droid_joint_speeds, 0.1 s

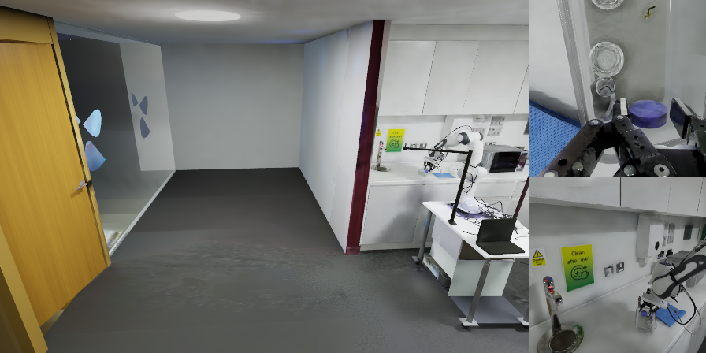R joints 7 7 1 -134 16 153 49, 564 82 33, 21 14 -97, 80 54 25, 46. Camera -2469 1889 1141, 93 0 -36, 0 -100 0

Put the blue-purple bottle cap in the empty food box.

[-0.01, -0.01, 0.00, -0.01, 0.03, 0.01, 0.00, 0.92]
